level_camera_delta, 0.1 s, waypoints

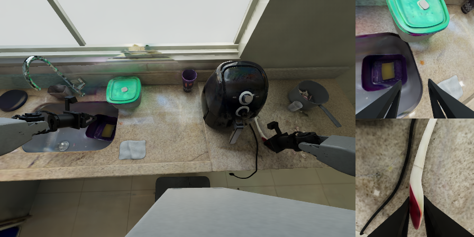R 489 710 179, -12 96 24, 91 1 41, 22. L -422 610 275, 39 79 47, 92 -29 -28, 47. Base. Head 0 65. Camera 736, 1 91 41, 100 -1 0

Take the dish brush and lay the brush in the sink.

R510455491501500498478 L525493491503503492501 B500500500 E500500
